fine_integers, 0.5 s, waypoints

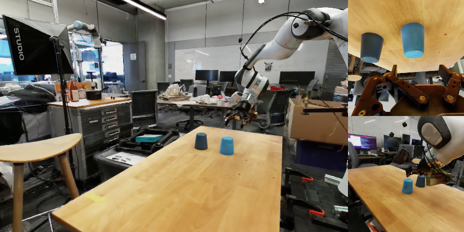R 495 -206 134, 18 74 -65, -97 25 1, 87. Camera 252 812 400, 51 -84 -20, -86 -52 0
49538,-20573,13407,-14475,18825,6827,8683

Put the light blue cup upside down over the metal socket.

done
